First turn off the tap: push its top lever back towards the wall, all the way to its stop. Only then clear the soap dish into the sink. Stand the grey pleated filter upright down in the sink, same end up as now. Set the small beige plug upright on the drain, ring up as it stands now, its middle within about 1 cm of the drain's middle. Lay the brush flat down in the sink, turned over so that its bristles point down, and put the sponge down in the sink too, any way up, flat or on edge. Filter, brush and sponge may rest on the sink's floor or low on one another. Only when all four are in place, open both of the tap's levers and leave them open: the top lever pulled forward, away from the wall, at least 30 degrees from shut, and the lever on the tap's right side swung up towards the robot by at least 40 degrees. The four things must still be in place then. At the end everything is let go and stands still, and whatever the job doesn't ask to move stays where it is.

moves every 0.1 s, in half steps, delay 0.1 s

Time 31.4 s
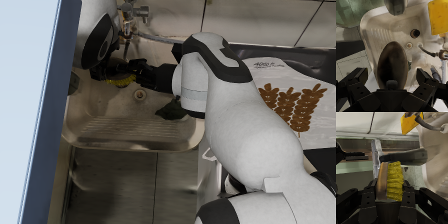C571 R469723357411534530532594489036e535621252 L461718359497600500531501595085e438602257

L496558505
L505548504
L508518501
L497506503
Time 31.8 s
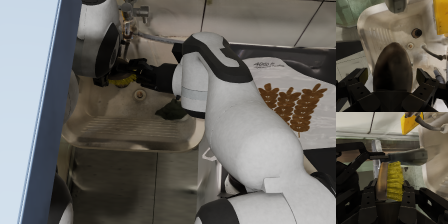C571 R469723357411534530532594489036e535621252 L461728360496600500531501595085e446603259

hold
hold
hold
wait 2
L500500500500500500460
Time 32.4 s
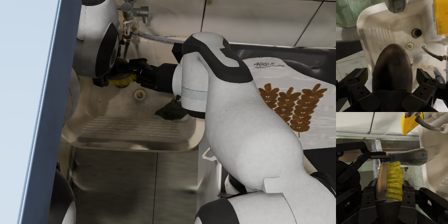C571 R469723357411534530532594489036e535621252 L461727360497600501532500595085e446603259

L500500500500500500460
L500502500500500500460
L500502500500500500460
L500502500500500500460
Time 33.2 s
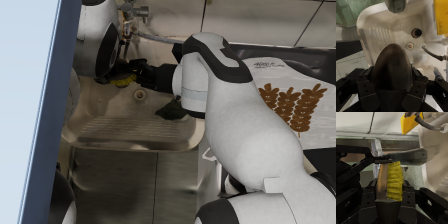C571 R469723357411534529532594489036e535621252 L461727360497600501531500595062e446603259

R503500499500500500518
R526490492500500500518
R548482485500500500512
R588472467492504504500 L509524503501510503490
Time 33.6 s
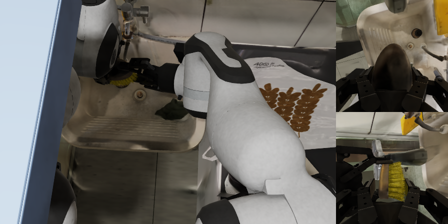C571 R474721356411534530532594489054e537619249 L461728360497600501531501595062e449604260

R610466458485510507500 L520548505503520503490
R611474456465524515500 L535592508506534506490
R598484463448534522500 L547616512507546509490
R575496469442538526500 L550630520507550509490
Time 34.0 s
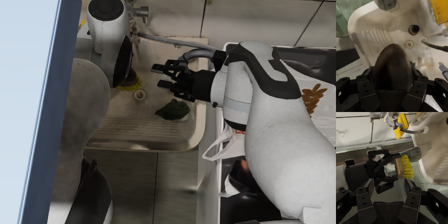C571 R496715349413533537518590461054e542612241 L467743361492600505554500584062e461611266

R567498473440540525500 L551630524510552508490
R568498475440542525500 L550626533511552504490
R568498475440542525500 L544626537511550504490
R566498475442542526500 L542628544513550505490
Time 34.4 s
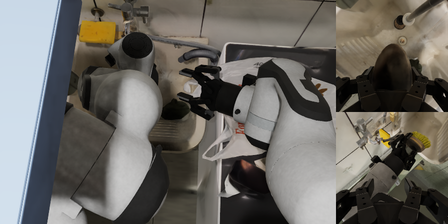C571 R509715344418534546488568428054e544608234 L475767365490598514579499561062e474625277

R569500473440540525500 L541628551516550503490
R564498476443538522500 L541626553518550502490
R561498477446534521500 L537624558518550502490
R550502479455530518500 L537624562518550502490
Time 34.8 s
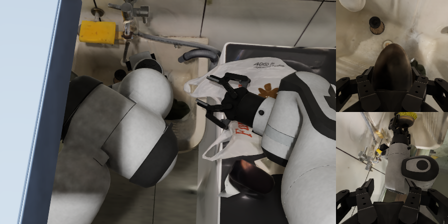C571 R524714340426540554454528416054e544605226 L483794374494596528596498527062e478647294

R543504481463524515500 L538626560516550502490
R527504488473516510500 L536624561515548501490
R518502491481510506500 L534622565513546500490
R510502497490506503500 L527612569508540501490
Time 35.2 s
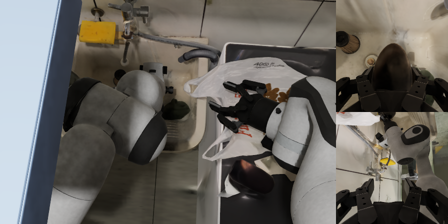C571 R531714337430546555439502421054e544603222 L489821385504592539600500491062e472675306

R505504498 L520606569502534501490
R501504498 L512586562496526501490
R501504498 L510570556494520500490
R501504498 L506546542496512501490
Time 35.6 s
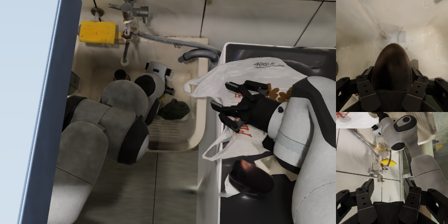C571 R532713337431547555438499422054e544603222 L491843398512592537594501467062e461703309

R501504498 L508534531496508501490
L510514514
L506502506
hold
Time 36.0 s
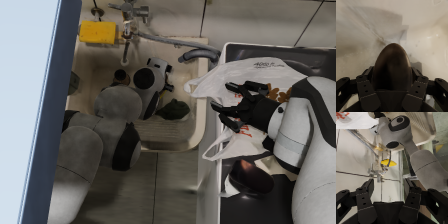C571 R532714336431547555438500422054e544603222 L492847402513593535593500464062e456713307

hold
hold
hold
hold
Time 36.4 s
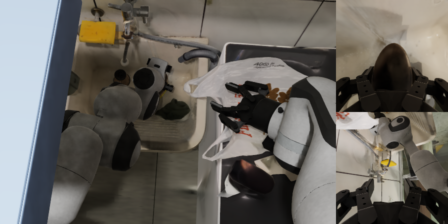C571 R532714336431547555438500422054e544603222 L492847401513593535593500464062e456713307

hold
hold
hold
L500498500500500500524
L499496502500500500524
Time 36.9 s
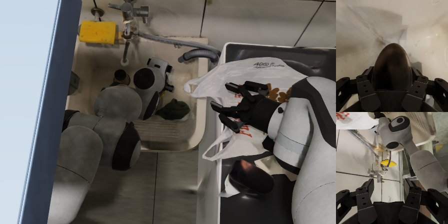C571 R532714336431547555438500422054e544603222 L492847401513593534593500464062e457711307

L495476490504490499524
L488456479509480499517
L474422453515466501509
L468400440516454502500
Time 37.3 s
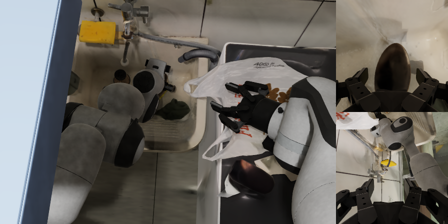C571 R532714336431547555438500422054e544603222 L490839398510591540597500477085e464700307

L458384434518450502500
L454382433516452502500
L445386440511456500500
L435386449506458500500
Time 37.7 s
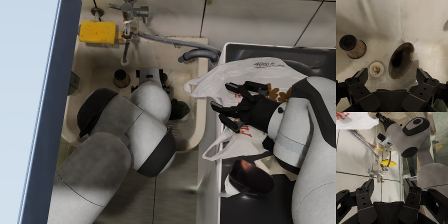C571 R532714336431547555438500422054e544603222 L481816384494586550599500512085e480676301

L430382458498462499500
L430384458494464498500
L424388463489470494500
L420392468487474495500
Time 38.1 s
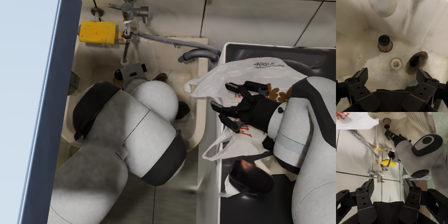C571 R532714336431547555438500422054e544603222 L467793376483588544593498538085e481652294

L417392477486472493500
L417390481486468493500
L424392505487458489500
L424396524488450487500
